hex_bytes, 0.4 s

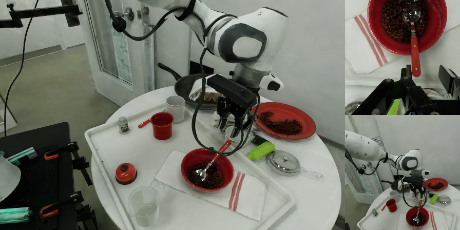R 175 435 484, -18 98 -11, -59 -2 81, 41. Camera 587, 0 61 79, 100 0 0

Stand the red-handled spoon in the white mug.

7C47E57E18098037CE7F0
